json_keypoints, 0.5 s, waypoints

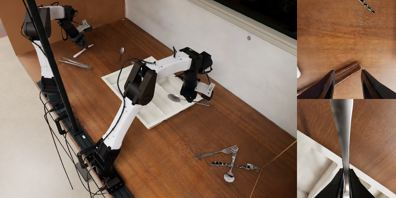R 462 -222 126, 11 1 -99, -82 -56 -9, 9. L 278 449 129, 42 -14 -90, 1 -99 15, 36. Camera -195 -834 987, 41 59 -70, 81 -59 -1
{"right": {"points": [448.7, -223.0, 245.7, 473.6, -214.2, 127.8, 450.1, -230.3, 125.1]}, "left": {"points": [228.1, 464.7, 237.2, 278.7, 420.6, 133.8, 278.0, 476.4, 125.1]}}

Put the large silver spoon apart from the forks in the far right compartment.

{"right": {"points": [482.5, -97.1, 238.1, 527.7, -95.8, 126.4, 504.8, -96.2, 119.6]}, "left": {"points": [305.9, 582.5, 215.3, 320.8, 552.4, 96.8, 304.8, 606.1, 94.4]}}
